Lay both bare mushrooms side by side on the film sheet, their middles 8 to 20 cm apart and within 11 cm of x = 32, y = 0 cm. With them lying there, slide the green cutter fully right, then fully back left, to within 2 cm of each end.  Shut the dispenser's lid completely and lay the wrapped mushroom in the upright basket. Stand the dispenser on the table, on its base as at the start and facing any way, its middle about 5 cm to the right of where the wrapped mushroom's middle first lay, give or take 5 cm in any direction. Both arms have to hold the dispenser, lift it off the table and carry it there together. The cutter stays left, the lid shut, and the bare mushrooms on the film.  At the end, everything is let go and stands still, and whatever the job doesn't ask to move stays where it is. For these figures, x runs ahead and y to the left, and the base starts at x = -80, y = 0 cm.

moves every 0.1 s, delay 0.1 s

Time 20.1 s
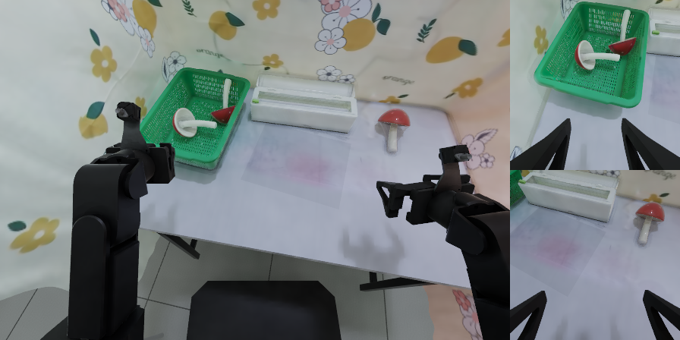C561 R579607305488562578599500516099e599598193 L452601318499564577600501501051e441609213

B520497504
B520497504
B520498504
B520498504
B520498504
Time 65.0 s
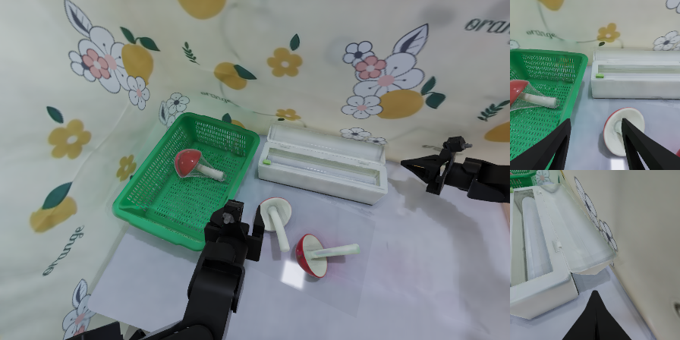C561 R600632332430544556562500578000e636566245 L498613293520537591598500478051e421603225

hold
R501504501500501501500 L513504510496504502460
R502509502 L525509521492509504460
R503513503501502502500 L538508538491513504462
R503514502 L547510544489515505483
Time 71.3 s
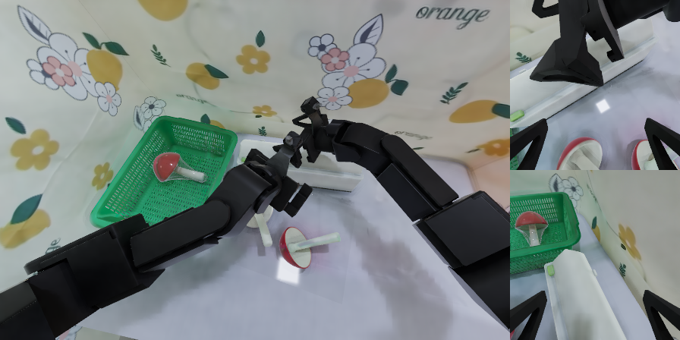C561 R520616342424545547552498585099e604591259 L519615310543574552577500436099e428595260

B494496480
B494496480
B494496480
B494496481
B494496481
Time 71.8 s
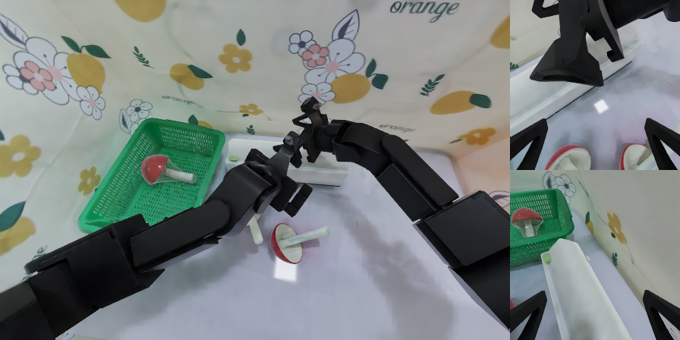C561 R520616342425545547552498585099e604591259 L519615310543574552577500436099e428595260

B494496481
B494496480
B494496480
B494496480
B494496480
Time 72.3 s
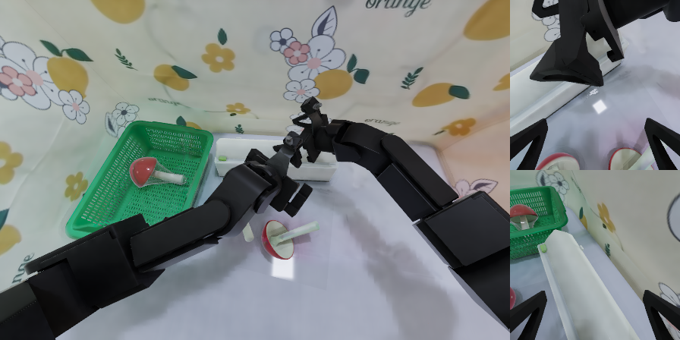C561 R520616342425545547552498585099e604591260 L519615310543574552577500436099e428595260

B495496481
B495496481
B495496481
B494496481
B494496480
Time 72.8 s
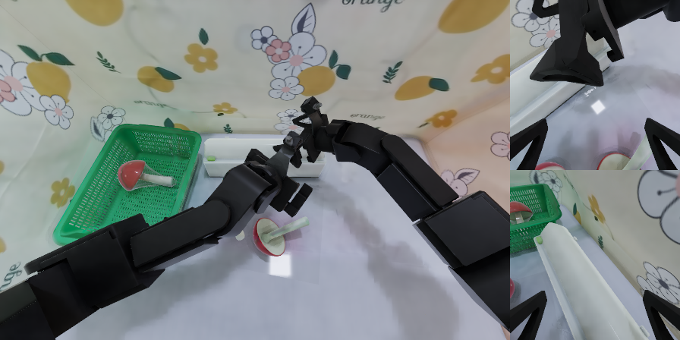C561 R520616342425545547552498585099e604591259 L519615310543574552577500436099e428595260

B494496480
B494496480
B494496480
B494496480
B494496481
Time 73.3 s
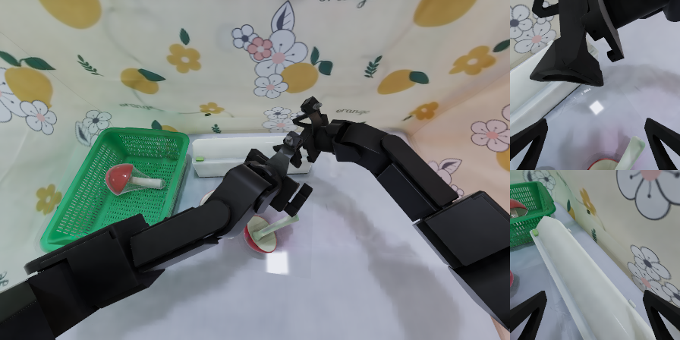C561 R520616342425545547552498585099e604591260 L519615310543574552577500436099e427595260

B496497486
B497498492
hold
hold
hold
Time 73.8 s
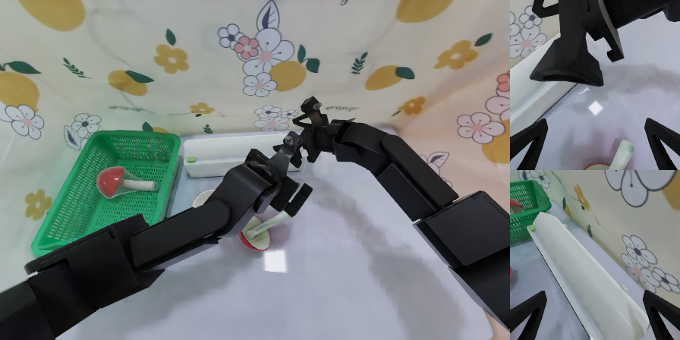C561 R520616342425545547552498585099e604590261 L519615310543574552577500436099e426594261

hold
R494500502497493492500 L486499508498505502500
R488501503495487485500 L471499516497509505500
R484493512497484483500 L446497534499511510500
R483491513497483483500 L437496541498514511500
R479497508496483483500 L432499545498514513500
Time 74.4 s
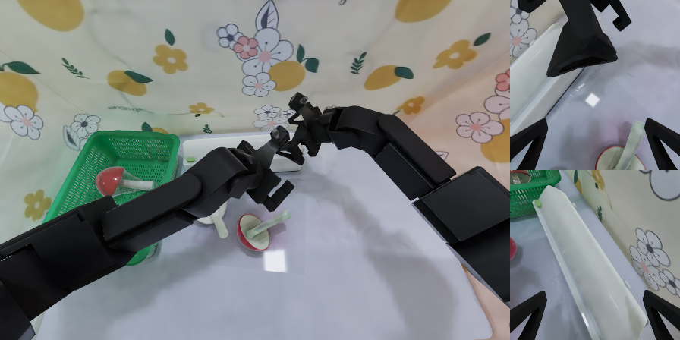C561 R517617343431566529533493594099e602584272 L507615314548580536560500420099e414584265

R480500507495484483500 L431502544497513513500
R481499507495484483500 L432502544497513513500e471455514
R482498510496484482500 L431503543496513513500e479459514
R482499509495484482500 L432502543495514513500
R482500508495484482500 L430502544495515515500
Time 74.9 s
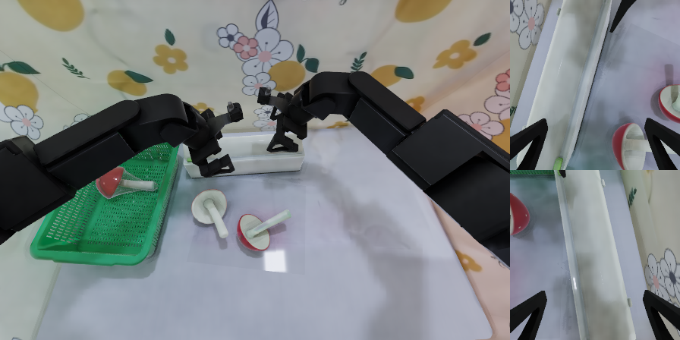C561 R510618344447585507505495600099e592574289 L481615328542589517532503405099e400564273

R487507508496488486500 L437510538494514515500
R491513507497493490500 L447520530493513513500
R498520504498498494500 L470532518495506508500
R500522503500499497500 L492535509497499503500
R500511502 L501523499
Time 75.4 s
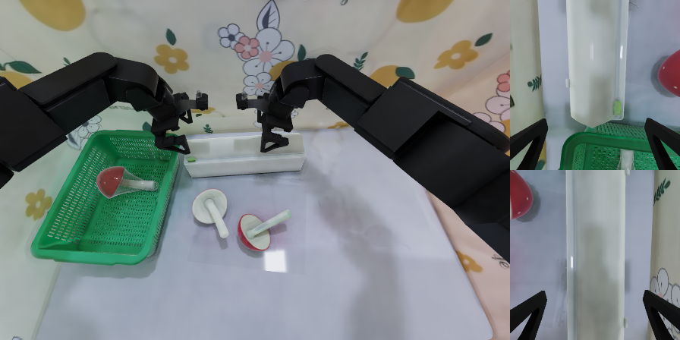C561 R505623345461592496490501600099e579566299 L458620342527596505510502400099e402552283

R500505499 L501514494
R497500499 L499506497
R497500499 L499505498
R497500499 L500504498
R497500499 L500504498
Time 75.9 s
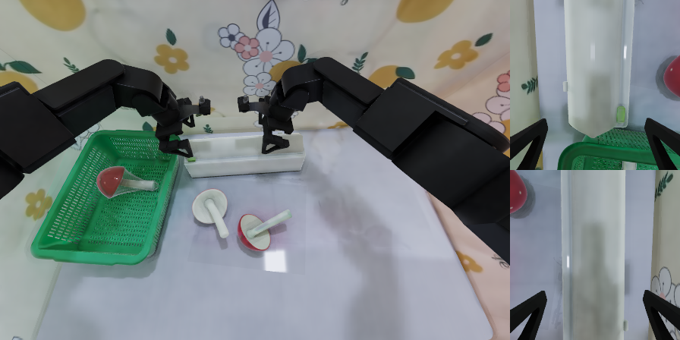C561 R506625346462592496490501600099e578566300 L458624342527596504510501401099e404554284

R497500499 L501503498
L501502498
L501501499
R500498501
R500498501
R500498502
R500498501
R500498501
R500498501
R499498501
R500498501
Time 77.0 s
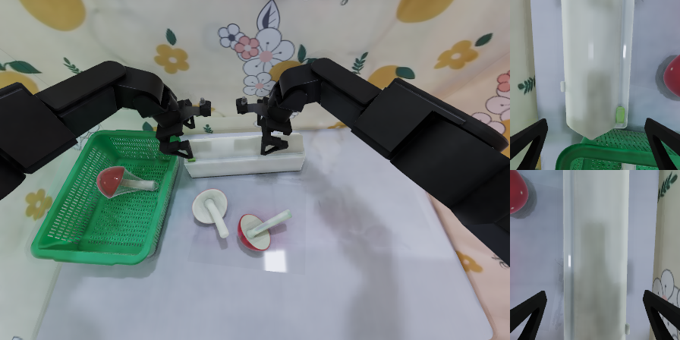C561 R505625346462593495490501599099e578566300 L458625342527596503510500401099e404554284

hold
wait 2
R500510500 L500511499
R500521499 L501521498501499500500
R502528498 L501527496
R502529496 L501524497
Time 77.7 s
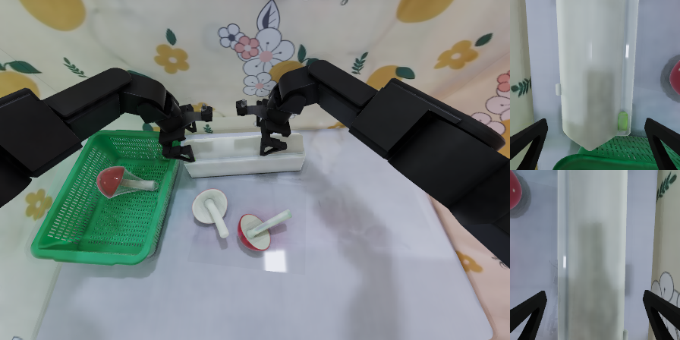C561 R505630347461592497489499599099e576566300 L459632340527596503510501400099e406556284

R503527496 L499518501
R503524495 L499515502
R503516495 L498510501
R502510495 L498504500
R501507495499501499460 L499499501500500501460
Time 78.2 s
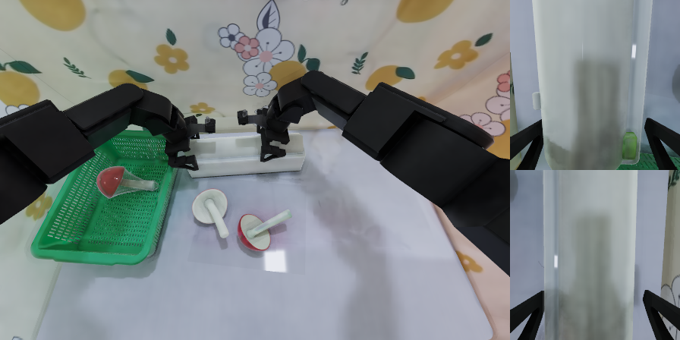C561 R505636347462592497489499599099e573566301 L459638340527596503510500401099e408559284

R501506495499501499460 L499498501500500501460
R499506495499501500460 L500498501500500500460
R500507495499501500460 L500498501500500500460
R500506494499501501460 L500498501500500500460
R500506494499500500460 L500498501500500500460
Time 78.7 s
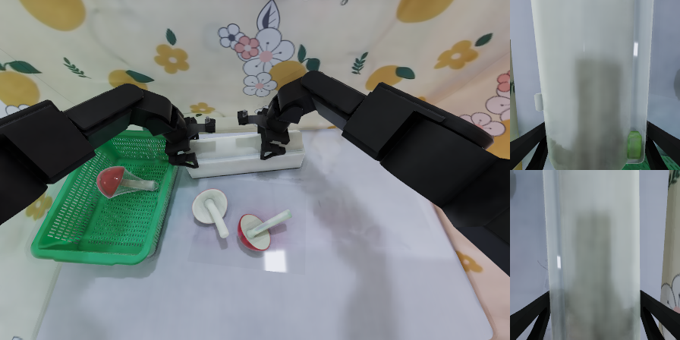C561 R505636347463593497489499599085e573566301 L459638341526596504511501401085e408559284

R500506494 L500498501
R500506495
R500506495
R500506495
R500506495
R500506495
R500506495
R500506495
R500502497499500500516 L500499500500500500515
R500497500499500500516 L500499500500500500515
R499497500499501500515 L500499500500500500514
R500497502
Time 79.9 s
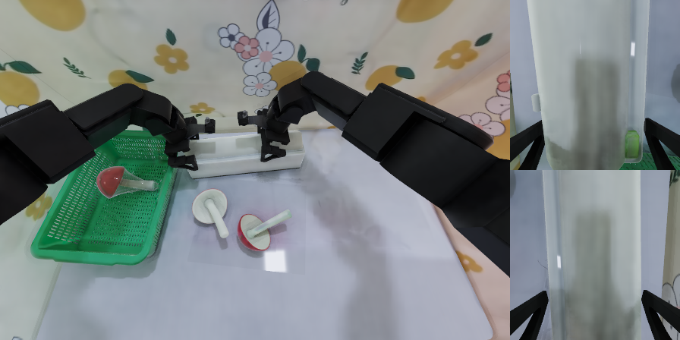C561 R506637347464593497489499599099e573566300 L459638340527596502510500401099e408559284

R498496500 L500494501
R498495500 L500488501
R498482499 L499477501
R498470498 L499466503
R497464499501499503500 L495462506503500500500
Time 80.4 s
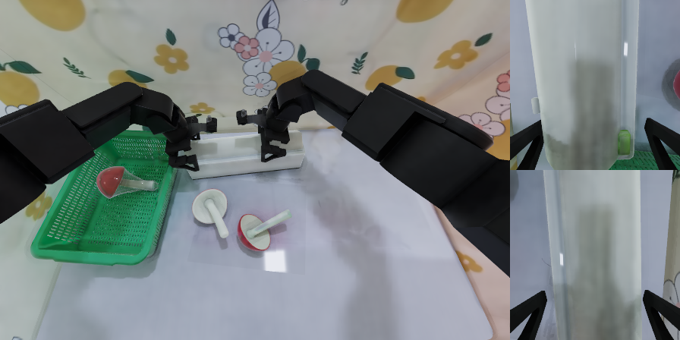C561 R504632346465594495490501599099e574566300 L460634338526597500511497401099e407558284

R504467500 L495463506503500500500
R505479501 L496476505
R503489502 L496486505503500499500
R503496502 L496493504
R503497503 L495494504
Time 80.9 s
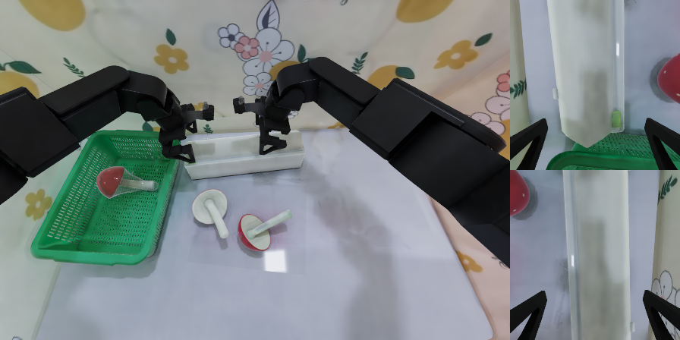C561 R504624345464593495489501599099e577566300 L460626339526596500510498401099e404555283

R504497503 L494494504
R504497502 L494494504
R503498502 L495495503
R500498501 L498497502
R499498500 L500497501
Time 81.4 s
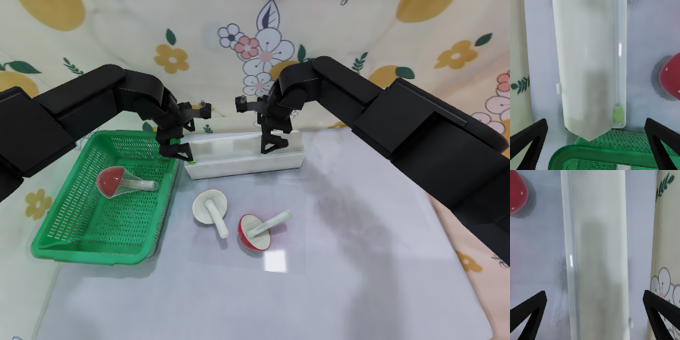C561 R505624345464593496490500599099e578566300 L459625340526596502511499401099e403554283

R499498501 L501498501
R499498500 L500498501
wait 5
R498491501500499500500 L499488500500499501500
R496484502500497500500 L498477500500498501500
R495492504501497500500 L500485500
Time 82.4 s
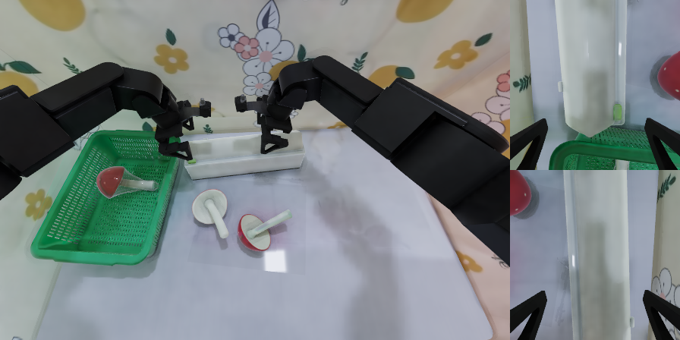C561 R505623344464593494488502599099e578566300 L458621340525597502513499401099e403554283

R496499507 L501501500501500500500
R497510505 L503519497
R499515502 L504526496
R500511501 L505523493
R500506500 L507514493497500500500
